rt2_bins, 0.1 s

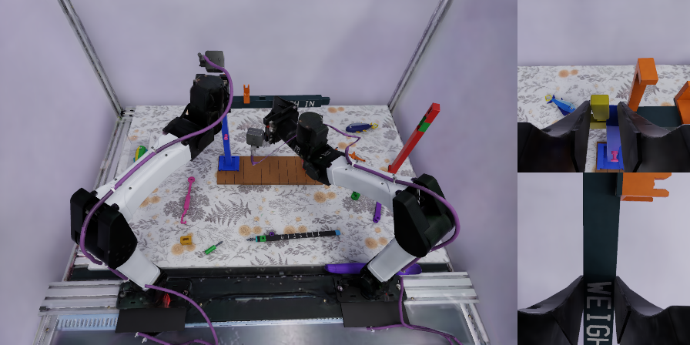R 438 -39 318, 82 57 -3, 1 3 100, 28. L 446 126 355, 99 0 -16, 0 -100 -1, 27. Camera -199 42 899, 57 -4 -82, -3 -100 2

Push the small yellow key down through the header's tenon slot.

0 128 128 128 128 128 128 255 128 128 128 128 128 128 174
